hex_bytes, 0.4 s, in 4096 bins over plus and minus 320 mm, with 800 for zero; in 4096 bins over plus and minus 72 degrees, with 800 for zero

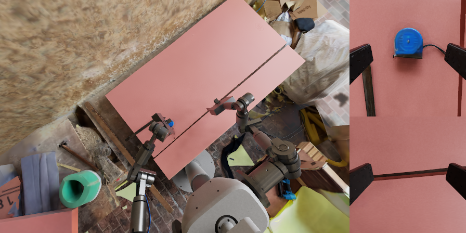R 297 1102 253, -19 95 23, 82 3 58, 94. L -50 1088 111, 21 97 15, 59 -1 -81, 94. Camera 1252, 0 99 15, 100 0 0

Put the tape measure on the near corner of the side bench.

8008008008008008000057FF80999A7F17F1817002
